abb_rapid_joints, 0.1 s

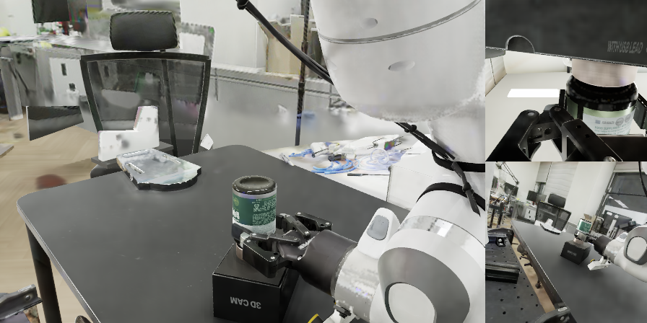R joints -40 50 12 -110 53 81 -158, 447 25 134, -9 99 4, -100 -9 0, 63. Camera 50 -404 449, 62 70 -35, 75 -66 0
MoveAbsJ [-40.4,49.8,11.9,-110.4,52.7,80.9,-158.1], vmax, fine, tool0;
g_MoveTo 63.0;

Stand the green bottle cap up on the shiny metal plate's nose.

MoveAbsJ [-42.3,41.7,14.8,-115.0,53.9,79.6,-153.8], vmax, fine, tool0;
g_MoveTo 23.2;
